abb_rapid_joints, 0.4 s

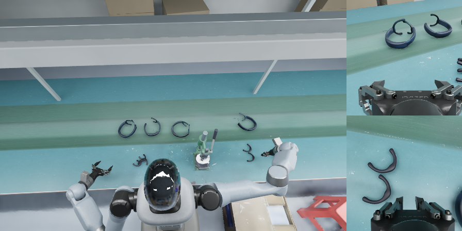R joints -124 -7 57 44 59 -21 -56, 332 -789 66, 22 3 -97, 19 -98 1, 25. L joints 96 -69 -88 -113 -8 28 71, 302 461 111, 75 -29 -59, -37 -93 -2, 103. Camera -99 -34 1360, 55 -2 -84, -4 -100 0
T_ROB_R: MoveAbsJ [-124.4,-7.4,56.5,44.1,59.0,-21.5,-56.4], vmax, fine, tool0;
T_ROB_R: g_MoveTo 25.2;
T_ROB_L: MoveAbsJ [96.1,-69.0,-88.2,-112.9,-8.0,27.7,70.8], vmax, fine, tool0;
T_ROB_L: g_MoveTo 103.2;

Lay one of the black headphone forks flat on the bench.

T_ROB_R: MoveAbsJ [-124.6,-7.9,57.6,47.0,63.5,-28.8,-51.5], vmax, fine, tool0;
T_ROB_R: g_MoveTo 26.0;
